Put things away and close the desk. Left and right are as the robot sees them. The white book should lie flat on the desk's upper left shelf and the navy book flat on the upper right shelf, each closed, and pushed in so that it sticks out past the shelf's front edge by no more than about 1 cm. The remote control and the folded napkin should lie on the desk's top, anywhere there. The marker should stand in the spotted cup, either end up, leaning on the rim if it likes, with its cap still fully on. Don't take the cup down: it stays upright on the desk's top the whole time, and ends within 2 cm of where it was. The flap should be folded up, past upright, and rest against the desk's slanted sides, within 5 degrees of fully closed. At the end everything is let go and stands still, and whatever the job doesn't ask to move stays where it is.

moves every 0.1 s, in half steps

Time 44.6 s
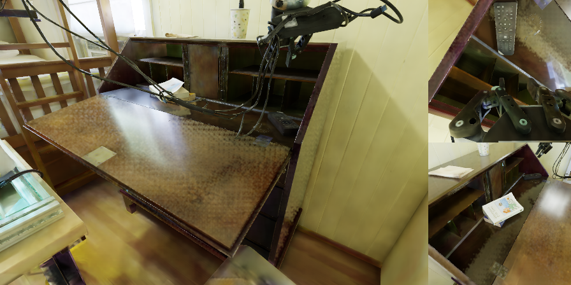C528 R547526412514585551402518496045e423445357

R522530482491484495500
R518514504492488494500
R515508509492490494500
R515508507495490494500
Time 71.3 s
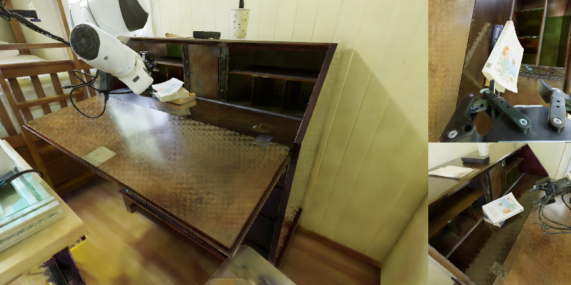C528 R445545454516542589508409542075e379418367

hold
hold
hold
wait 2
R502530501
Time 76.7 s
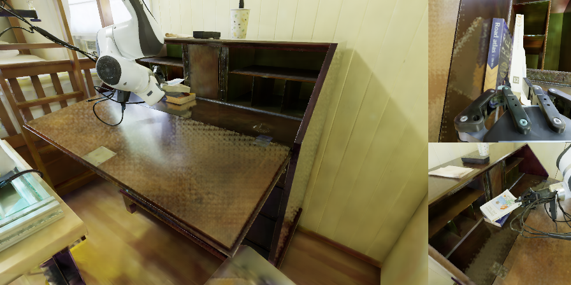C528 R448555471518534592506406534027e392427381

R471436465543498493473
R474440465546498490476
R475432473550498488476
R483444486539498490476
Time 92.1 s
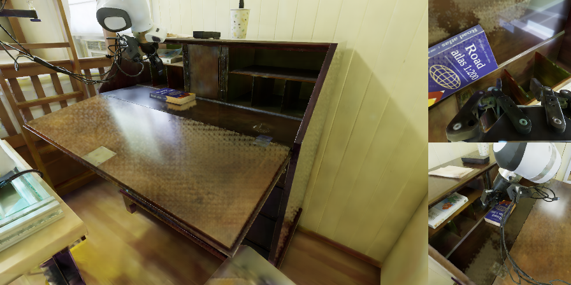C528 R433545509505583555439459568055e377429396

R552542505475478458500
R554544509479478458500
R552542515481480462500
R546538518485482468500
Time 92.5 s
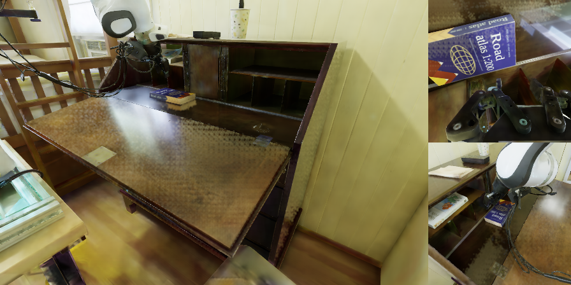C528 R440549506516587546426480564055e375431400

R534528524490488477500
R530524526493490479500
R528522527494490482500
R529522525494490482500
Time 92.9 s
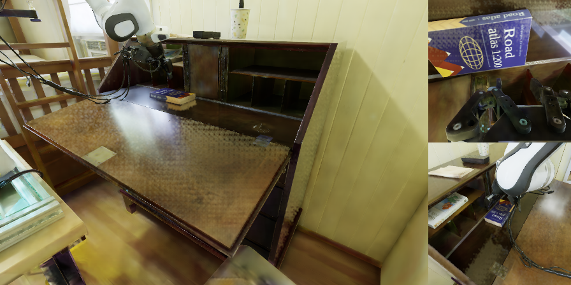C528 R443551507521588544421489560055e374433403

R529522525494490482500
R529522525492490481500
R529522525492490481500
R522518524495492484500
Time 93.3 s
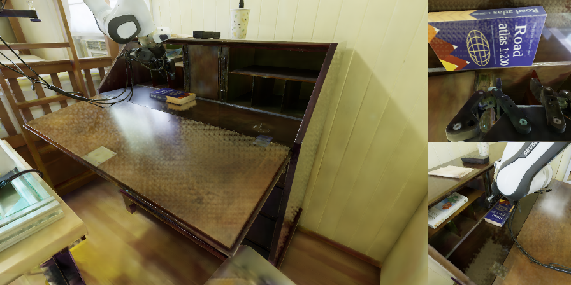C528 R446553507525587542418496558055e373435405

R516516525497494488500
R512514524499496492500
R510512523499496494500
R510510523499496494500
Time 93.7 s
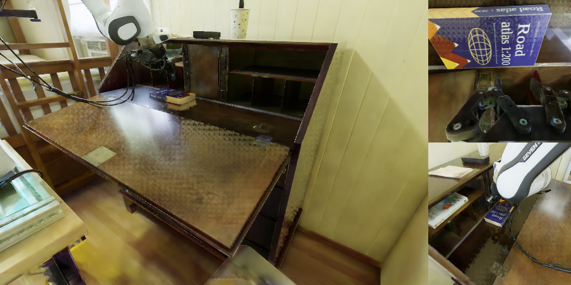C528 R447553507526587541418498557055e373436406

R510510523499496494500
R510512520
R507510513
R504508508
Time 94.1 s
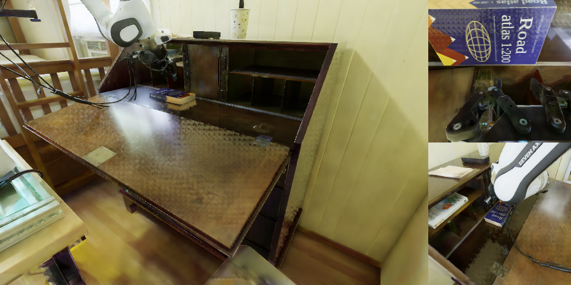C528 R448555510528587541417500556055e373438408

hold
hold
R500494497
R498494496
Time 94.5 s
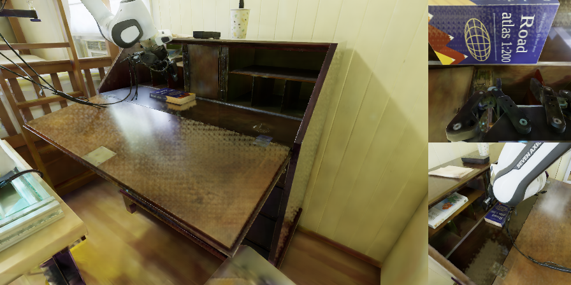C528 R448555510528587542417500555055e373439409

R498496496
R498496496
R498496496
R498496496
R498496496
R498496496
R496496495
R496498495
R496500495
R496502495
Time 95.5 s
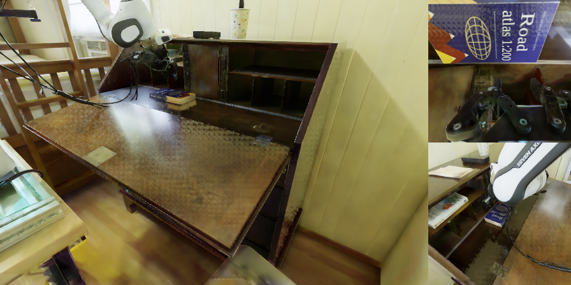C528 R449554510528586542417500556055e373438409

R496502495
R495502496
R497500498
hold
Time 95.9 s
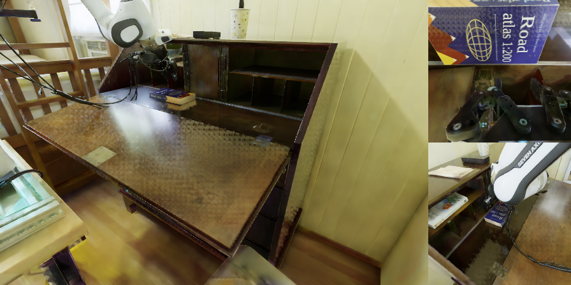C528 R448554510528587542417500556055e373438408

hold
hold
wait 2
R503528512500498500485
R510554526500498500485
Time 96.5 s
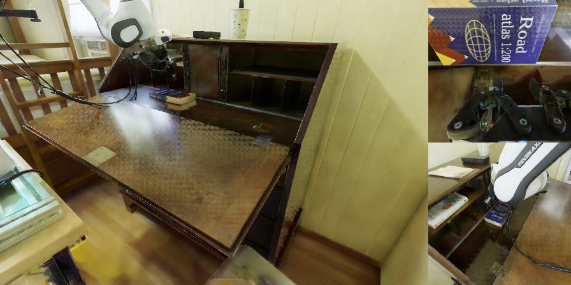C528 R447555510527587542417500555046e374439409

R517568531500498500488
R528580539
R537586547
R529576538502500497500
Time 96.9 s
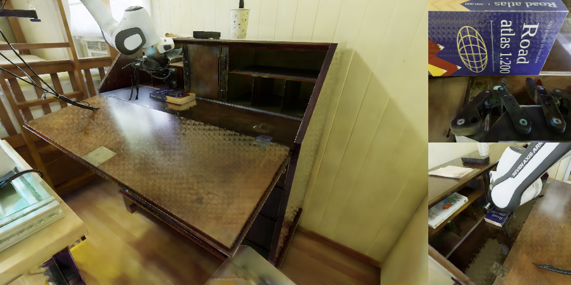C528 R448564512525588540416499554039e377443412

R520566526
R504546508500492497500
R492528497497486500500
R486520489493484502500
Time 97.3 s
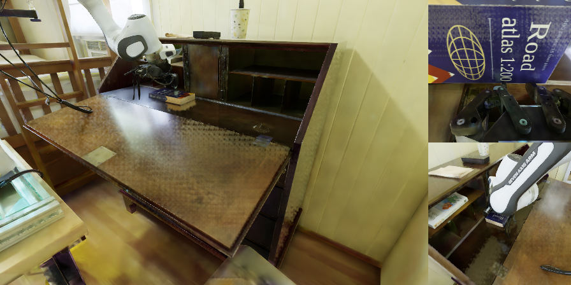C528 R448569512523588541413500550039e380446414

R490516487495488504500
R486512482495490504500
R483510479494490505500
R480510477494490505500
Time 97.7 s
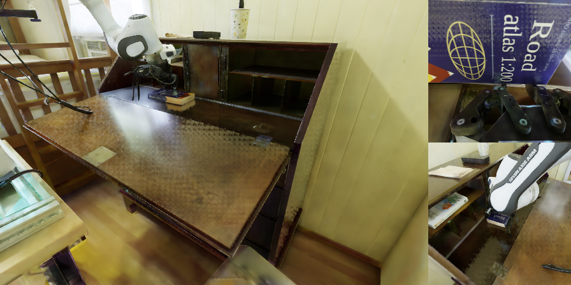C528 R447570512521589540411501545039e381446413

R480510474494490505500
R480510474494490505500
R480510474494490505500
R483510476494492505500
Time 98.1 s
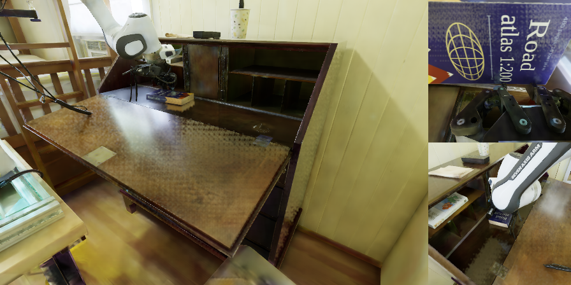C528 R444570510518590539409500541039e381444412

R488508480495496504500
R492508484
R497510488
R497510490
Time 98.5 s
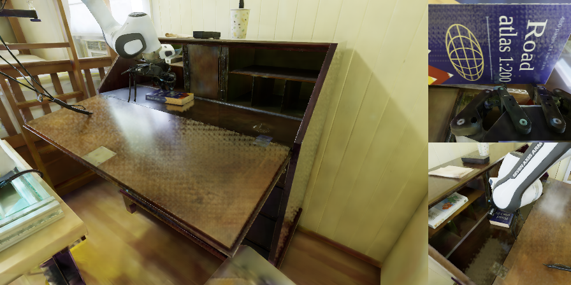C528 R443570508516591538408500539039e381443411

R497510490
R497510490
R499508492
R501506496
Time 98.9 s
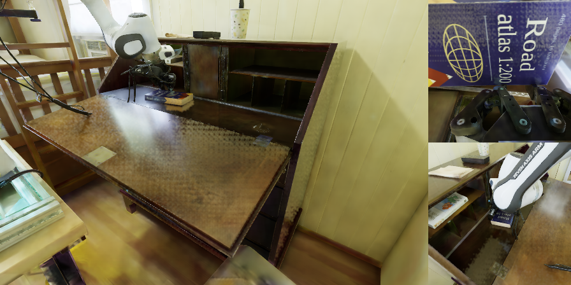C528 R442571507516591537408500539039e381443411

hold
hold
hold
R522504504500496500540
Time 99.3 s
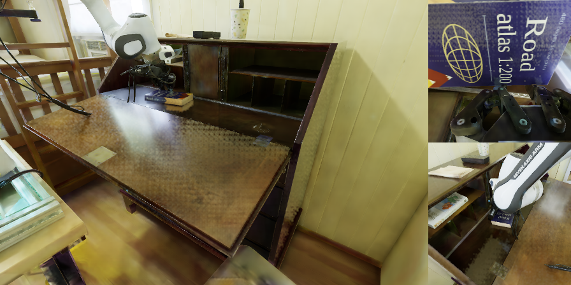C528 R442571507516592537408500539039e381443411

R540506511500494500540
R536512490493490502540
R527516472488488506536
R501514453479484507527
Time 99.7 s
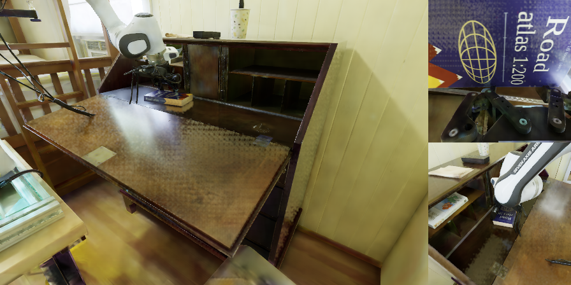C528 R445572504512593534406499535071e383443410

R484508436475480506517
R481500450481484505508
R473492441479482504500
R467490429476478504500
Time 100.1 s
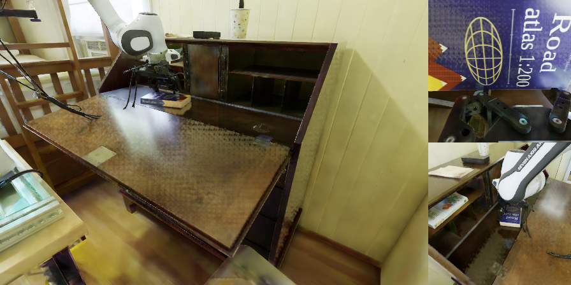C528 R443575494505597523403499526088e383441408

R473490441480482502500
R473490431483480502500
R473490423484478501500
R480490438487482500500
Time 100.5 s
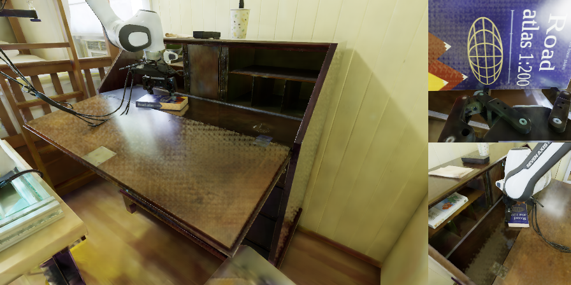C528 R440575484501599513401499516088e381437405

R478490430488476499500
R477488426488468499500
R481488440491474498500
R482488435491468495500
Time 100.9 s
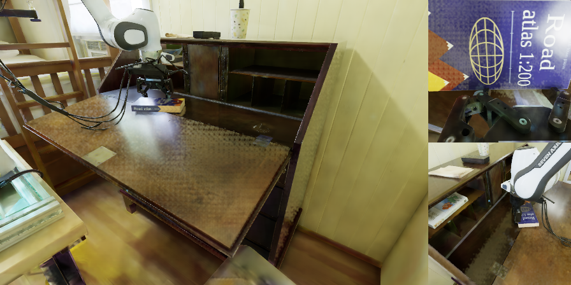C528 R437575473499600507400499503088e380434401

R483486431491460495500
R482488425491452493500
R485488422490448490500
R489488423494448485500
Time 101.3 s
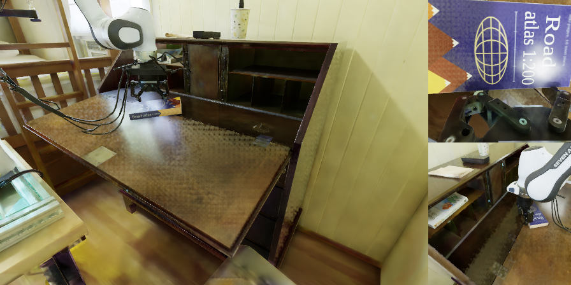C528 R434575463499600501401499484088e379430397

R492490425496448482500
R499490423499454479500
R504492420498460476500
R506488444502472481500
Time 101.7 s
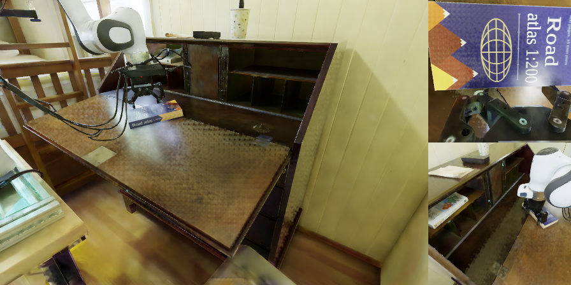C528 R433576449507600496408505461088e377427392

R510488445502484484500
R515488441501494486500
R518488458503498487500
R520490452503502487500
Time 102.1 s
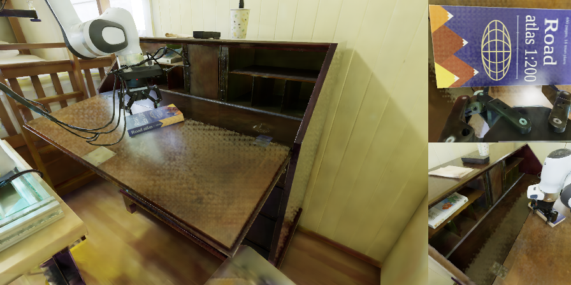C528 R434577437512599493412508453088e376424388

R521492448501504488500
R518490464503504490500
R520492455503504490500
R523492452501506488500
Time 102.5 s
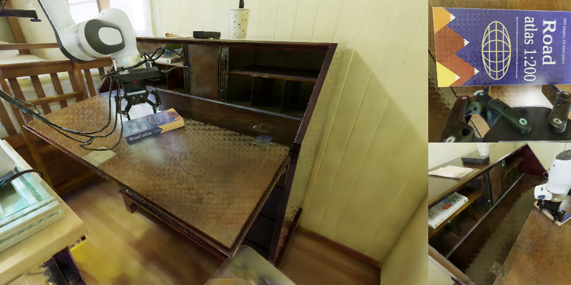C528 R436578425515598489412508452088e376423385

R520492465503506490500
R520494458503506490500
R523494452501504488500
R521492466503504490500
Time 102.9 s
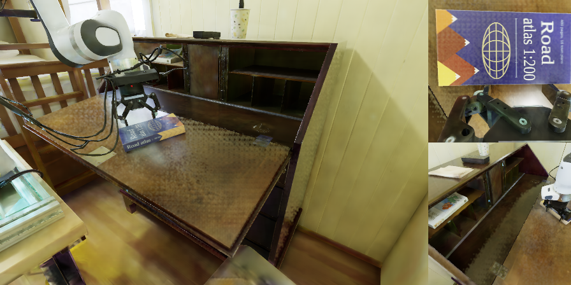C528 R438579414518597484412509452088e376422384

R522494459502506491500
R524494456500506490500
R523494470503504490500
R524494466503504490500
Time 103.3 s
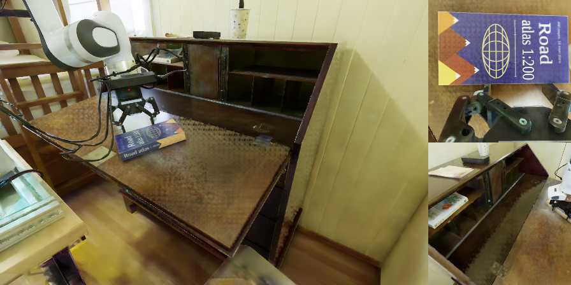C528 R440579404519596480412508453088e376422382

R525496468503504490500
R527496468501504488500
R525496484503504490500
R526496490504504488500
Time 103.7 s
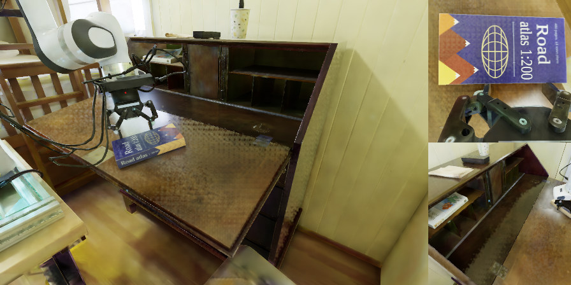C528 R440579397520595478412508453088e376421381

R528498494504504488500
R531498493504504488500
R531498493503504490500
R531498496503504490500
